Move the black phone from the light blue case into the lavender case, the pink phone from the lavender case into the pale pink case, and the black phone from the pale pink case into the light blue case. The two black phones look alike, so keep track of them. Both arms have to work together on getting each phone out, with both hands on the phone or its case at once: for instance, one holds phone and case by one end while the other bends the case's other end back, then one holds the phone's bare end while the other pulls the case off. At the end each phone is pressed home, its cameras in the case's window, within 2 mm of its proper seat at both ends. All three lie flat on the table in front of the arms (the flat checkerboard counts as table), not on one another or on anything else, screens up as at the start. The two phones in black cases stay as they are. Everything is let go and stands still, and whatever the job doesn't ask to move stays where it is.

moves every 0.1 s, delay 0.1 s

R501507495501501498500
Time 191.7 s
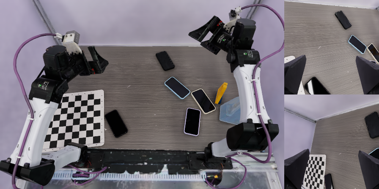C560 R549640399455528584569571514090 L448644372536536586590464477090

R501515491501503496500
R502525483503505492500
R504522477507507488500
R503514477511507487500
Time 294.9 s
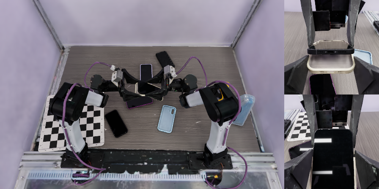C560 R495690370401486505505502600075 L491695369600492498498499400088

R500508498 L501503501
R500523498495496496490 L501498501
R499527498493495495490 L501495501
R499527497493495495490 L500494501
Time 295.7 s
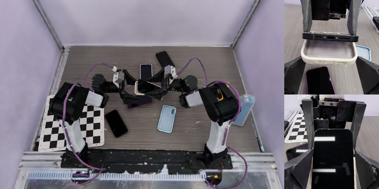C560 R495691369401487502502498600075 L490698369600498498498492400089

R502501500495500485490 L506479503504501522500
R503500500495500482490 L505486502502500526500
R504504499494500480490 L503497500498500531500
R505513497491501478490 L501500496497500534500
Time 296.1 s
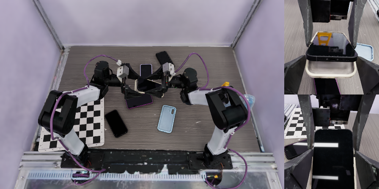C560 R495686371400496502503493600075 L493691372599513498499498400089

R506520494489501478490 L500495492498500536500
R507522491488501480490 L498492489500501535500
R506519489489500483490 L494496487499501529500
R506516486490499487490 L491504487498501527500
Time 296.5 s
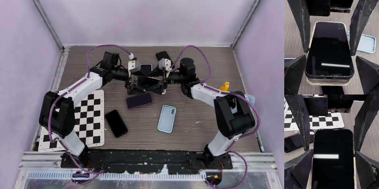C560 R495687373401509504504494600075 L497687373593536499499500400089

R505513486491499489490 L490510490496500525500
R505508487493499492490 L492507493496500520500
R505504488494499494490 L496501495498500515500
R504501487495499495490 L499499494499501511500
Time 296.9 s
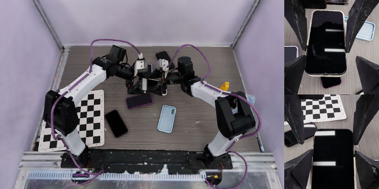C560 R496691373402517504504498600075 L495688371582557498499498400090

R504500488495499496490 L500497496500501507500
R503499490496499497490 L500496497500501504500
R502500491496499498490 L499495498
R501503493495499498490 L499494499
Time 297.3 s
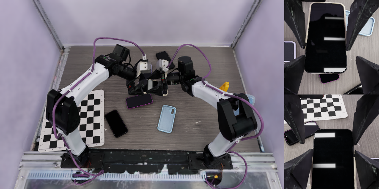C560 R497690371402519504504499600075 L495689370579561497499496400090

R501503494496499499490 L500494500
R500503496496499499490 L501493501
R500503497 L501493502
R500503497 L501494502
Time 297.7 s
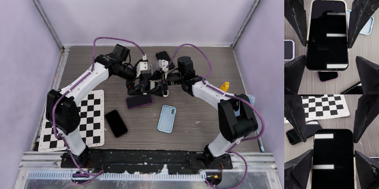C560 R497690371402520504504501600075 L495689370578562497499496400090

R500502498 L501497501
hold
hold
hold
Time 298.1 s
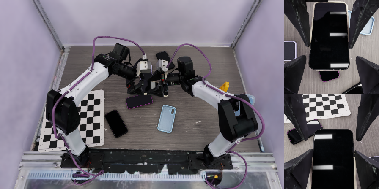C560 R497690370402521503504502600075 L495688370578562497499497400090

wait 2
L501500500500500500466
L501500500500500500466
L501499500500500500475
L501499499499500499485
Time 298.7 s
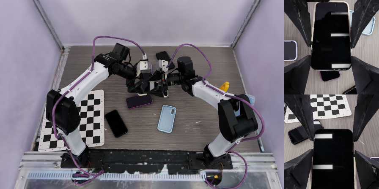C560 R497690370402520503503502600075 L495688370578562498499498400071

L501499499500500499485
L501499499500500499485
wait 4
L502497499500500502490
R500502501 L503494499500501505490
R500502501 L505491499500501509490
R500502500 L506488499500501511490
R500503500 L507488499500501511490
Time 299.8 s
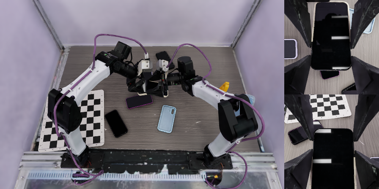C560 R497690370402520503503502600075 L496687370574567497499497400072

R499503500 L507488498501501510490
R499504499 L505488498501501508490
R499504499 L503490498501501506490
R499503499 L499493498500501504490
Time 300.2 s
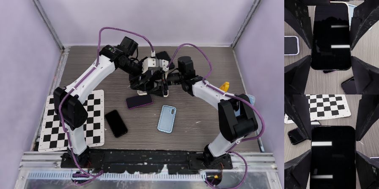C560 R497690370402520503503502600075 L497683371567574497499498400072

R499504499 L496492498
R505505499 L491490498
R511508501 L487487499
R518511501 L482484500
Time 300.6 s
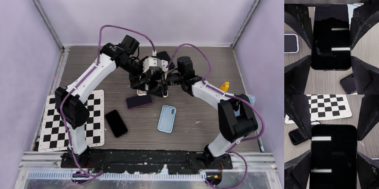C560 R496690369402519501501502600075 L497682370566575497499497400072

R522514501 L479482499
R528517501 L473478499
R532522499498501498490 L466475497
R535525500497502497490 L461472497
